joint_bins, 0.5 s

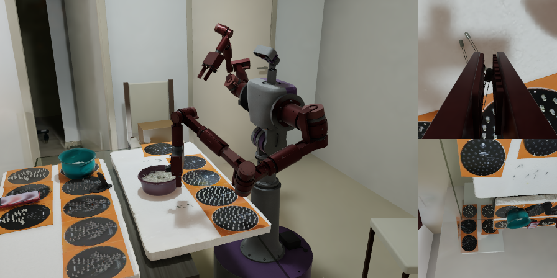R joints 131 24 -54 -116 135 109 -136, 189 -473 414, 59 6 -81, -1 100 6, 92. L joints 15 81 -31 -80 -68 114 -42, 533 196 97, 0 1 -100, -34 -94 -1, 5. Camera 912 1606 832, -32 -88 -34, -94 34 0

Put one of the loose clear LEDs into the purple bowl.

128 128 128 128 128 128 128 255 101 185 146 215 127 103 144 0
